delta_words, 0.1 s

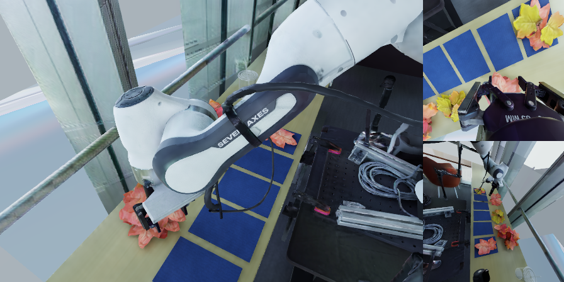R -99 564 321, 8 99 -10, -80 0 -61, 73. Camera 682, 0 68 73, 100 0 0

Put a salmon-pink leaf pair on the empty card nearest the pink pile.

R left 1 up 4 near 4 cw 1 tipleft 1 close 24
